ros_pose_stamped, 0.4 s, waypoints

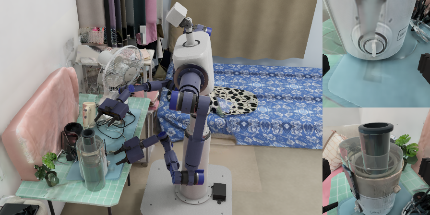R 475 206 272, 35 91 -22, 93 -36 -1, 82. L 394 266 75, 85 35 -40, 38 -93 -1, 81. Base. Camera -65 1635 1388, 13 -82 -56, -99 -15 0
right_pose: {position: {x: 0.4751, y: 0.2055, z: 0.2722}, orientation: {x: -0.646, y: -0.441, z: -0.512, w: 0.356}}
right_gripper: {position: 0.0820}
left_pose: {position: {x: 0.3939, y: 0.2656, z: 0.0746}, orientation: {x: -0.821, y: -0.160, z: -0.537, w: 0.108}}
left_gripper: {position: 0.0810}
base: {forward: 0.0000, left: 0.0000, turn_left: 0.000}

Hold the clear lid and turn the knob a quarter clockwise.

right_pose: {position: {x: 0.5196, y: 0.3164, z: 0.2507}, orientation: {x: -0.668, y: -0.455, z: -0.484, w: 0.335}}
left_pose: {position: {x: 0.3939, y: 0.2656, z: 0.0745}, orientation: {x: -0.822, y: -0.160, z: -0.536, w: 0.108}}
left_gripper: {position: 0.0820}
